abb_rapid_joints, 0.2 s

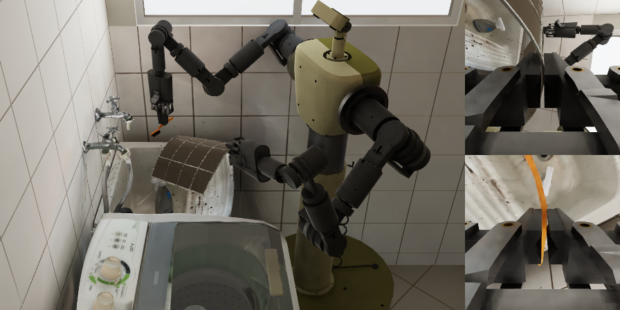R joints -33 96 112 -84 -33 134 -71, 496 -387 479, 0 -3 -100, 64 -77 2, 4. L joints -134 -78 90 -114 -89 100 -68, 422 176 686, 9 -94 -32, 3 -32 95, 2. Camera 871 1411 1560, -28 -78 -56, -94 34 0
T_ROB_R: MoveAbsJ [-32.9,95.7,111.8,-84.3,-33.0,133.6,-71.5], vmax, fine, tool0;
T_ROB_R: g_MoveTo 4.5;
T_ROB_L: MoveAbsJ [-134.1,-78.1,90.0,-114.1,-88.6,100.5,-67.8], vmax, fine, tool0;
T_ROB_L: g_MoveTo 2.4;

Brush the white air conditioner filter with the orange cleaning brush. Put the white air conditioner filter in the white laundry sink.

T_ROB_R: MoveAbsJ [-30.2,95.9,111.1,-81.1,-31.7,134.0,-74.8], vmax, fine, tool0;
T_ROB_R: g_MoveTo 0.0;
T_ROB_L: MoveAbsJ [-137.5,-79.8,94.4,-115.5,-85.0,99.2,-74.4], vmax, fine, tool0;
T_ROB_L: g_MoveTo 0.0;
